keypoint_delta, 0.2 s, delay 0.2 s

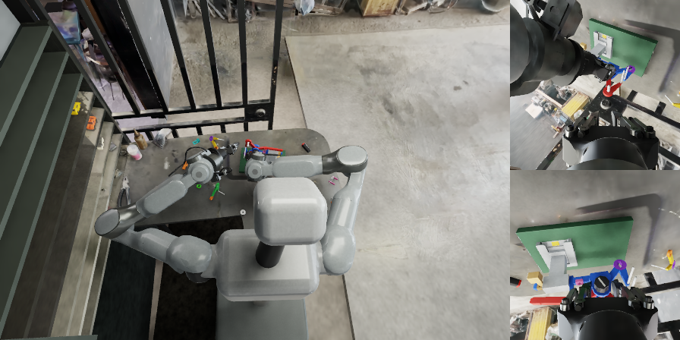R 1 1157 748, 0 71 70, -99 -10 10, 38. L -85 1011 698, 42 53 74, -82 57 6, 25. Camera 1283, 0 87 49, 100 0 0

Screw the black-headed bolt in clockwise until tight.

R499498501464495505540503497 L500500500496503500504498500
